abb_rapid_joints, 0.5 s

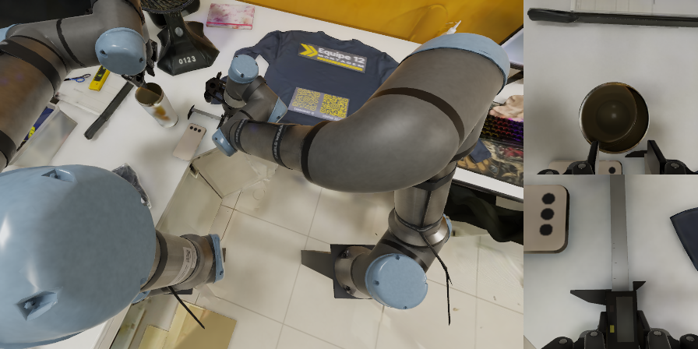R joints -42 -125 -99 -30 96 -21, 541 149 25, 11 29 -95, 94 -34 0, 28. L joints -77 -95 -104 -62 105 -56, 548 366 234, 10 29 -95, 94 -34 0, 46. Camera 73 1 759, 31 1 -95, 2 -100 -1
T_ROB_R: MoveAbsJ [-41.5,-124.6,-99.1,-29.5,96.4,-21.1], vmax, fine, tool0;
T_ROB_R: g_MoveTo 28.2;
T_ROB_L: MoveAbsJ [-77.2,-94.6,-103.8,-61.9,105.1,-56.1], vmax, fine, tool0;
T_ROB_L: g_MoveTo 45.6;

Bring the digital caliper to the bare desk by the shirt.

T_ROB_R: MoveAbsJ [-41.5,-125.4,-99.5,-28.3,96.4,-21.0], vmax, fine, tool0;
T_ROB_R: g_MoveTo 0.0;
T_ROB_L: g_MoveTo 46.4;
